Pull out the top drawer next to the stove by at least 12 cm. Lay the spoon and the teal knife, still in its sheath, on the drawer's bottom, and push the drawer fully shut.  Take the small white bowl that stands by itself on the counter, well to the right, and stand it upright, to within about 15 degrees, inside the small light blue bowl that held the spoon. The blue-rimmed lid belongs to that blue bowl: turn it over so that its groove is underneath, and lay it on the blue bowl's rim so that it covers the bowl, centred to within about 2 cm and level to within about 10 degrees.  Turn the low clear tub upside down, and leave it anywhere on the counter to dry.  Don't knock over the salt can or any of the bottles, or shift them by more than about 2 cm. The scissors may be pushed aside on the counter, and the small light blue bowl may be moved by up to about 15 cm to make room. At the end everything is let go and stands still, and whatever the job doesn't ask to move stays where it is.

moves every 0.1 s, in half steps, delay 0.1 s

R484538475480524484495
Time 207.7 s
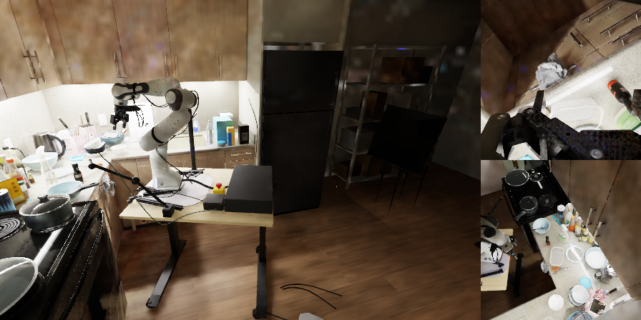C523 R288618645481598490476486404089e410557604

R469574451464548468495
R457606430448566455491
R447620422442574444495
R442622423440578441491
R438616428441582440495
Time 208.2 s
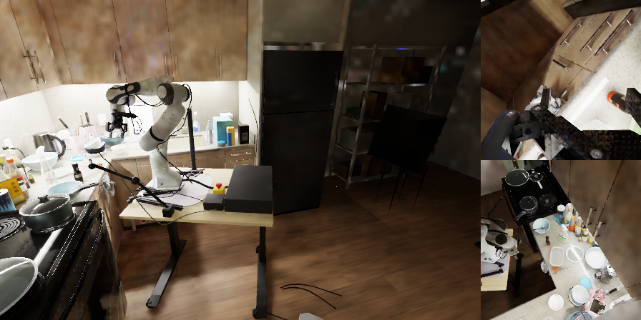C523 R284633634494595469444471422079e396549607

R434612433446582437492
R435610437447582434495
R435608441450582432490
R437610445450582432495
R441610447451580429490
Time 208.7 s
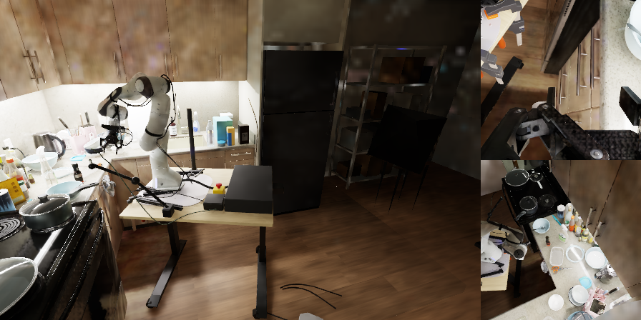C523 R276655619504577437406482472067e365541615

R445608450451578429495
R450608451451576425491
R454608449451572422500
R458608451450570420492
R459608453448570421500
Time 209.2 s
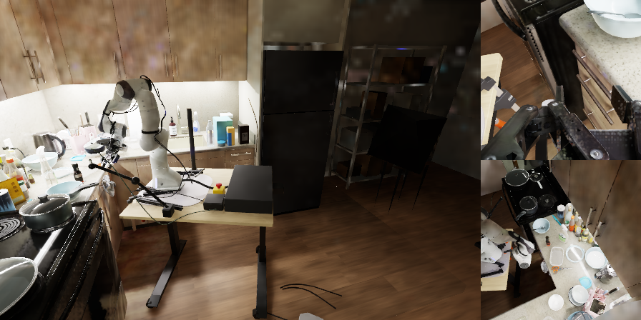C523 R270676607496553416405525520054e334546621

R461608453447570420492
R464608454447570420500
R464608454446568421493
R465606456443566420500
R465606458441566421494
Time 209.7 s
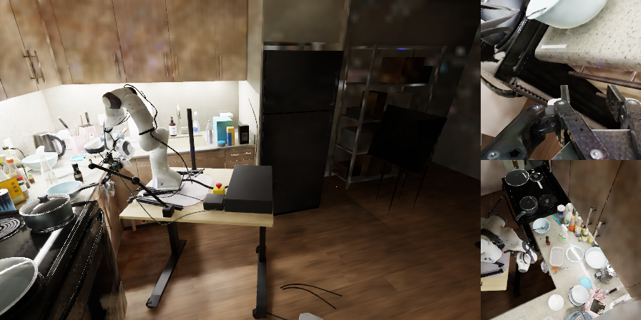C523 R266696597477532408445574540043e308562627

R466608460440566422500
R467606462440566422494
R468602464440566422500
R463584464450552439500
R459564464461540456500
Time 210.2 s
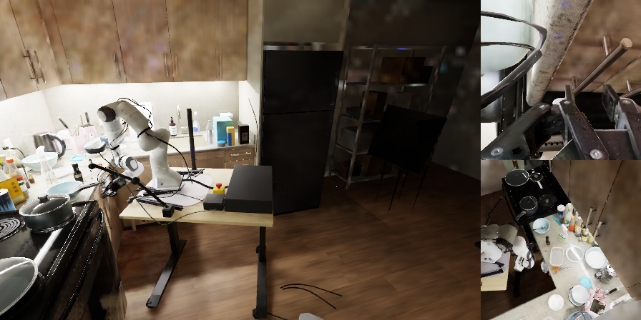C523 R264717588452520414504598521036e292583633

R451540462475524475500
R442522461485514488500
R441510459491508494500
R444508460495506496500
R460510473
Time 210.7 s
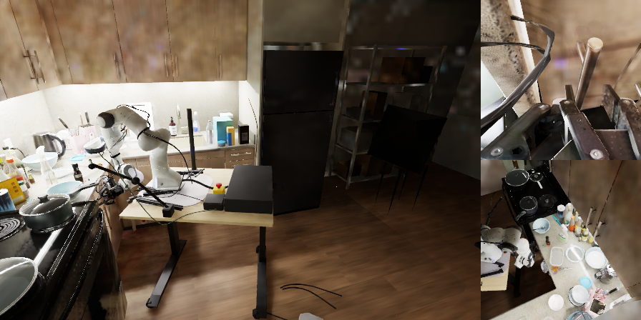C523 R258723579444516419519598506036e288593634

R473510484
R483508496
R487508501
R488506503501504497465
R488506503501504497465
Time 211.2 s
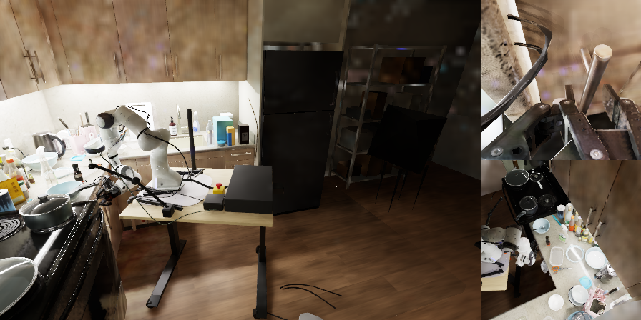C523 R255724576444515419519598505034e287594633

R488504500501502497467
R492502498501500497477
R496504498501500497486
R497504499501500497487
R497504499501500497487
R497504499
R497504499
R497504499
R497504499
R497504499
R521504508501490487490
R548502517503480475490
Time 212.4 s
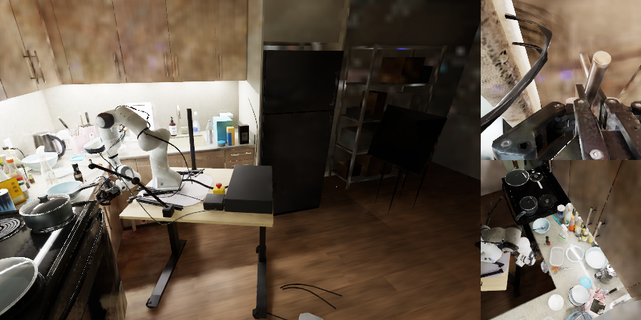C523 R254724577443515419520598505013e287593633

R584502525503470460490
R617502536504462450490
R642502543504460443490
R657502548505462440490
R666502550504464446490
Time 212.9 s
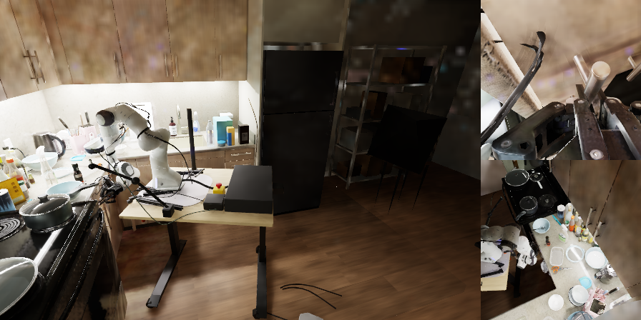C523 R265724579462524411540591508013e289589632

R667502552501468452490
R664502551501474460490
R661502550500478467490
R658502550501482476490
R657502548502486480490
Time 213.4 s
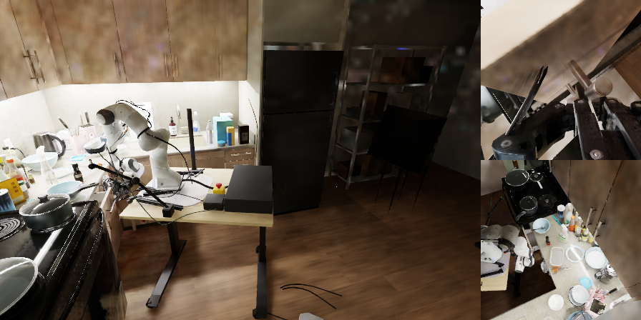C523 R288724586483529406559580514013e291586633

R620502538501490487490
R585502530500494493490
R555504520501494497490
R537504514
R532504513
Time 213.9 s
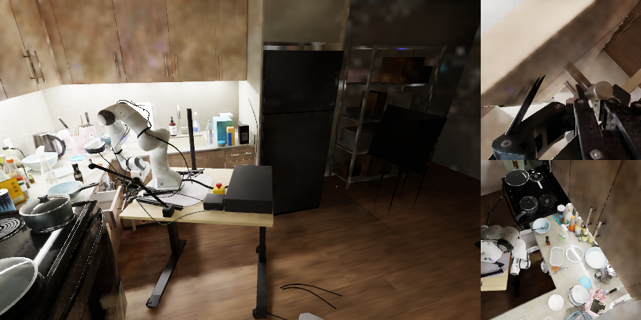C523 R302724589488530405564575516013e291586635

R532504513
R532504513
R532504513
R532504513501494502514
R532504513501494502513
R532504513501494502513
R528498511498496501506
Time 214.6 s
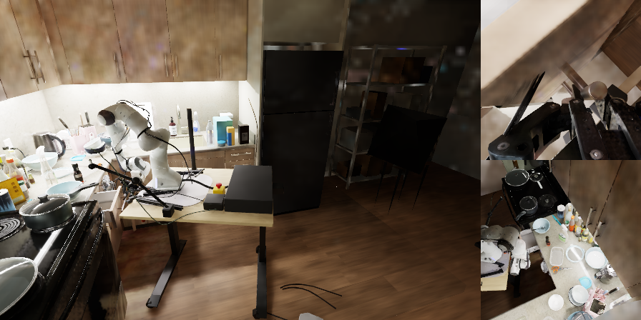C523 R302724590489531406564575517024e291586635

R521494508
R521496508
R519496507
R516496507
R512496504
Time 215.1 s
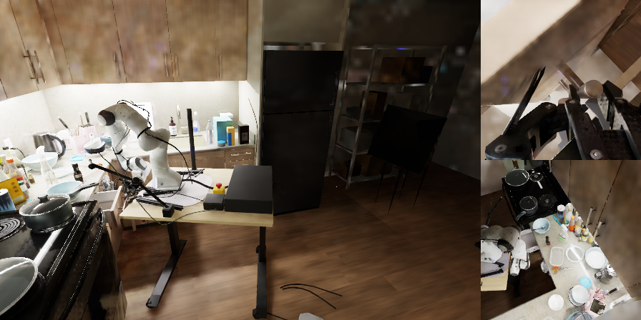C523 R304724591490531405564575518027e291587635

R508496502
R507498500
R506498499
R505500497
R505500497
R505500497
R503456508503474527500
R502414518506450555500
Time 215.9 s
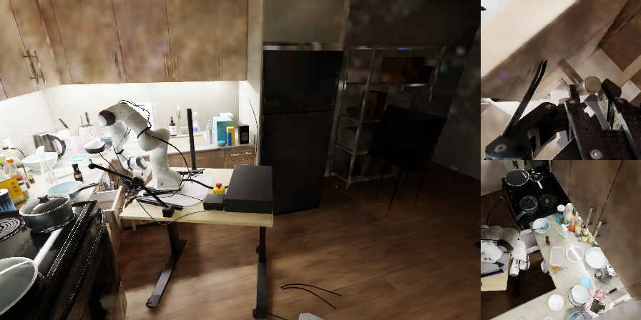C523 R305724592491530405562576518027e292585636

R495368522505426580500
R479332515505416596500
R465324496504408604500
R463326478501406608500
R455342462492402604500
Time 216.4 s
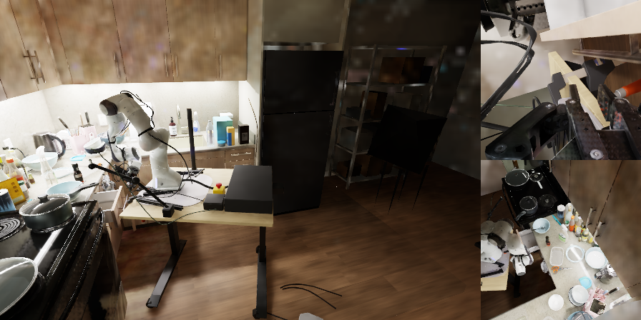C523 R307705599521533408504594535027e303568630

R450360454484400602500
R435380441478396596500
R423392437473394592500
R409402434472392591500
R401408432471390589500
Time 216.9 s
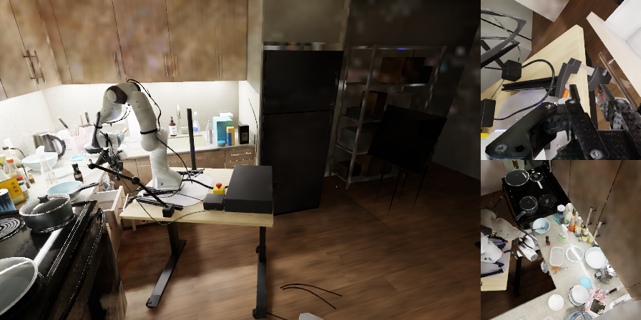C523 R296684594550549429432573502027e322550617

R397414430468388584500
R396418428466386578500
R393426423464382570500
R391432420462378564500
R386438416463374558500
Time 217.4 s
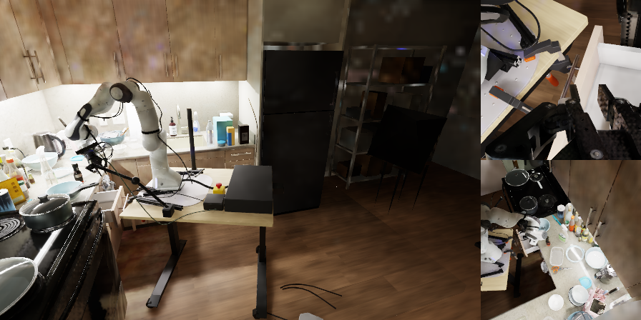C523 R277673586560569460428525436027e327547610

R380444410464374556500
R373456407465370550500
R368466406468370546500
R361482405472366539500
R356492401476364534500
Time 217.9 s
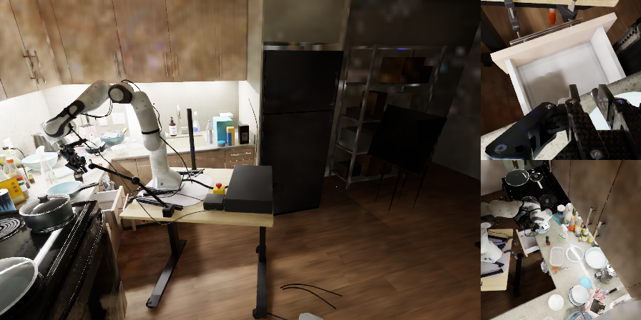C523 R255666576552585493499492400027e323550603

R351498397479362530500
R348502392480362529500
R348502392480362529500
R351502393481362531500
R357508396484370527506
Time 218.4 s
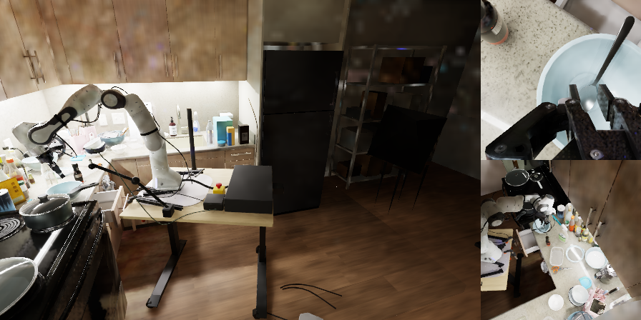C523 R227668565525595520579492439027e312557596

R364512399489378524506
R368524406497388521515
R369536407500396519511
R373544407502402518520
R373548407502404518511
